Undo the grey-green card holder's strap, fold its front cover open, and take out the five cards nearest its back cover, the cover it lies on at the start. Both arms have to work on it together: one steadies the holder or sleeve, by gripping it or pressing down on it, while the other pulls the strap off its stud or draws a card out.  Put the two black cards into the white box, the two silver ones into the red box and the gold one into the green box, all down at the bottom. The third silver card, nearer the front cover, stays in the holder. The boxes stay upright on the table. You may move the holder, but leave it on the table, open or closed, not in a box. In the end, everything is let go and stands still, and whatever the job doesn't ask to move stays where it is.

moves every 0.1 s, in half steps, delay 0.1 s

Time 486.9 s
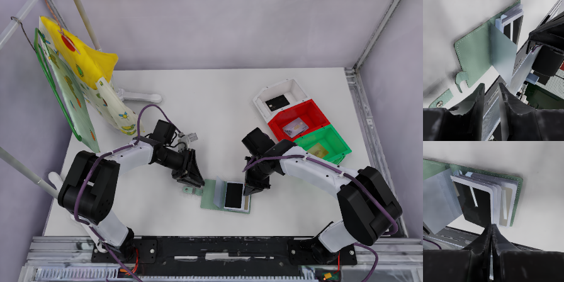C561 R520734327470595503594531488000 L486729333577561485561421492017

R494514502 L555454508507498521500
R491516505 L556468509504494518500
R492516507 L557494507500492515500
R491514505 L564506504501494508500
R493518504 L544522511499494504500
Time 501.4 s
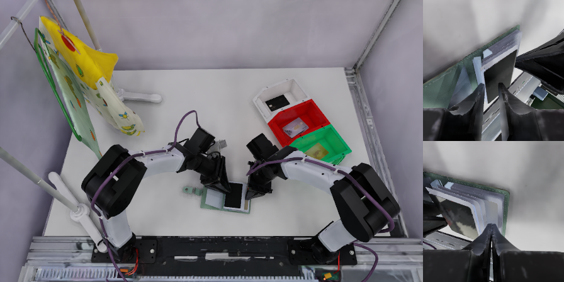C561 R522741326466594501593534486000 L507738331569571487571430489017

R514508506506498494500
R514508506504498494500 L503498501
R514508506504498494500 L503494501501500496500
R514508506504498494500 L503492501500500494500
R514508506506498494500 L504490501499500492500
R514508506504498494500 L504488501500500487500
R514508506504498494500 L508486499499500484500
R514508506506498494500 L509484495498502482500
R514508506504498494500 L506484494498502480500
R514508506504498494500 L503486491496502482500
R514508506504498494500 L501488491495502485500
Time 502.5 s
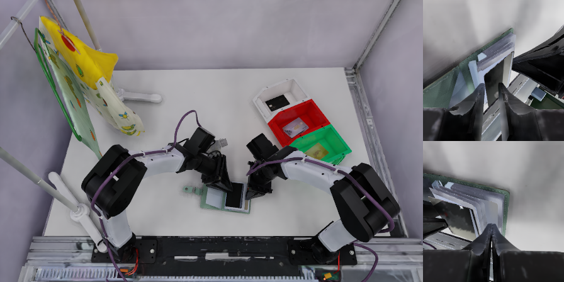C561 R522741326466594501593534486000 L508737332572569488568427489017

R514508506504498494500 L499488490496502487500
R514508506506498494500 L499490490496502489500
R514508506506498494500 L497492490497502490500
R514508506504498494500 L494494489496502493500
R514508506504498494500 L493494490496502495500
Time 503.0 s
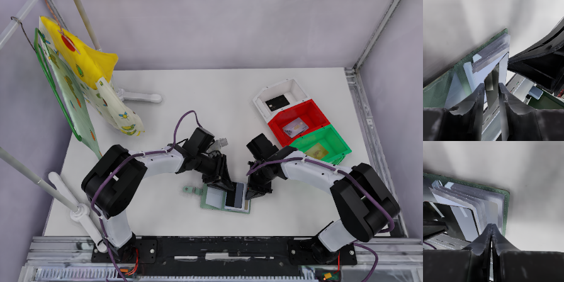C561 R522741326466594501593534486000 L509736331574566487565425489017

R514508506504498494500 L496494493
R514508506504498494500 L497494497
R514508506506498494500 L497494499
R514508506504498494500 L498494501
R514508506504498494500 L498496501
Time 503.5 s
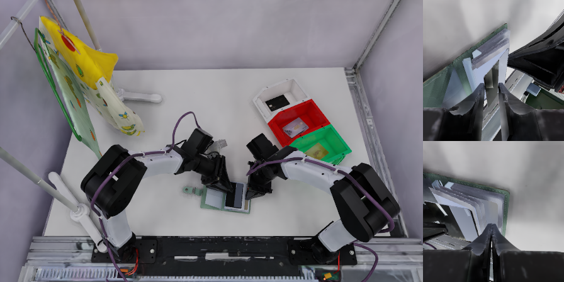C561 R522741326466594501593534486000 L508735330575564486563423490017

R514508506504498494500
R514508506504498494500
R514508506504498494500
R514508506506498494500
R514508506506498494500 L498498501498500494500
R514508506504498494500 L498494501498500488500
R514508506504498494500 L498490501497500484500
R514508506504498494500 L501484502498500480500
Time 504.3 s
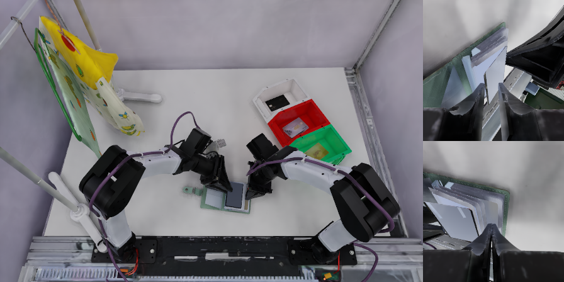C561 R522741326466594501593534486000 L508735330577562485562422491017

R514508506504498494500 L505478503499500477500
R514508506504498494500 L507474502500500475500
R514508506504498494500 L509478501501502479500
R514508506504498494500 L509482503501502485500
R514508506506498494500 L509484503503502489500
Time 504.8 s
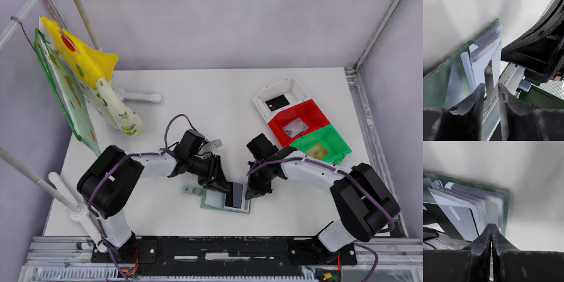C561 R522741326466594501593534486000 L507733330583554485554416493017

R514508506506498494500 L507490502502502493500
R514508506504498494500 L507492502
R514508506504498494500 L505494503
R514508506504498494500 L505494503
R514508506504498494500 L503496501
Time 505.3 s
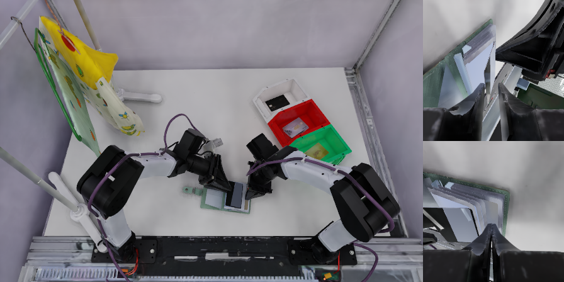C561 R522741326466594501593534486000 L508732330584552485551414493017

R514508506504498494500 L503498501
R514508506504498494500
R514508506504498494500
R514508506504498494500
R514508506504498494500
R514508506504498494500
R514508506504498494500
R514508506506498494500 L500502500500500500495
R514508506506498494500 L500502500500500500495
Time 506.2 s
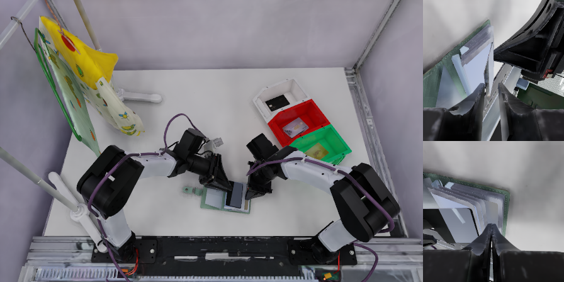C561 R522741326466594501593534486000 L508732330585551485550414492017

R514508506504498494500 L498502501500500500495
R514508506504498494500 L498504501500500500495
R514508506504498494500 L498504501500500500495
R514508506504498494500 L496504501500500500495
R514508506504498494500 L496506501500500500495
